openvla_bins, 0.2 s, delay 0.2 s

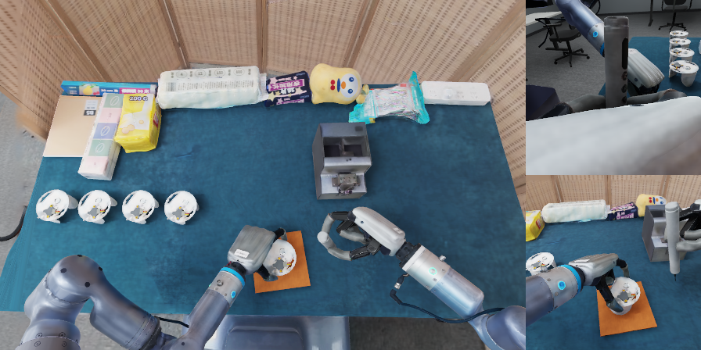R 134 141 612, -91 38 14, -28 -86 43, 18, tips 2 99 117, -10 118 145, -13 82 82, -29 80 72, -47 77 73. L 36 201 733, 62 44 65, 27 -90 34, 85, tips -2 73 143, 11 148 154, 20 77 85, 31 83 75, 48 83 70. Camera 829, -1 -35 -94

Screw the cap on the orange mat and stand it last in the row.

139 127 134 129 142 126 0 128 128 128 128 128 128 128 128 128 128 128 128 128 128 128 122 123 128 127 129 131 153 128 128 128 128 128 128 128 128 128 128 128 128 128 128 128
